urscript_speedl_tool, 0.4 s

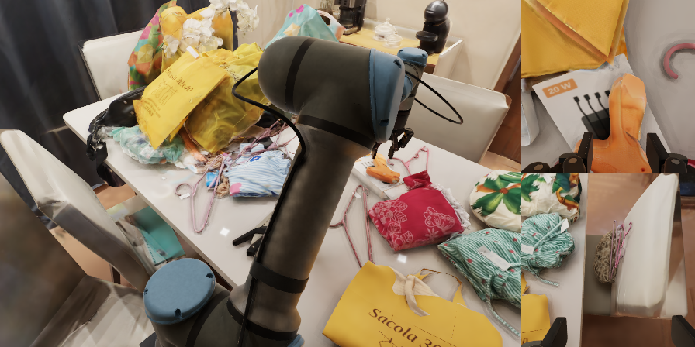R 592 288 101, 32 88 35, 72 2 -70, 88. L 383 622 837, 0 100 0, 100 0 0, 49. Camera 707, 0 64 77, 100 -1 0

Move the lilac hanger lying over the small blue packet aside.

speedl(in_tool([0.000, 0.000, 0.000, 0.00, 0.00, 0.00]), a=5) # right
rq_move(0) # right
speedl(in_tool([-0.045, -0.175, -0.139, 0.00, 0.00, 0.16]), a=5) # left
rq_move(163) # left
